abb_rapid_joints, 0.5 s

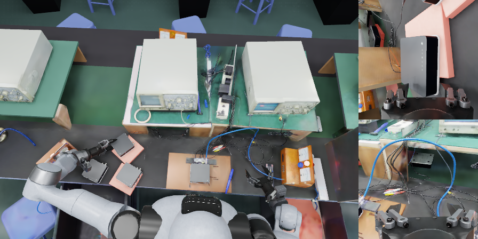R joints -116 73 71 136 23 -32 -38, 301 -326 158, 80 22 -56, 27 -96 0, 90. L joints 149 18 -47 -67 28 -28 -52, 432 467 35, 59 -59 -55, -39 39 -83, 60. Camera 29 45 1307, 42 3 -91, 6 -100 0
T_ROB_R: MoveAbsJ [-116.1,72.6,70.9,135.5,23.3,-31.6,-38.3], vmax, fine, tool0;
T_ROB_R: g_MoveTo 89.8;
T_ROB_L: MoveAbsJ [149.0,18.2,-47.0,-67.4,27.8,-27.7,-52.4], vmax, fine, tool0;
T_ROB_L: g_MoveTo 60.0;

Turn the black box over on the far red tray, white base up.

T_ROB_L: MoveAbsJ [147.2,18.4,-45.7,-68.4,27.4,-27.2,-51.9], vmax, fine, tool0;
T_ROB_L: g_MoveTo 4.4;
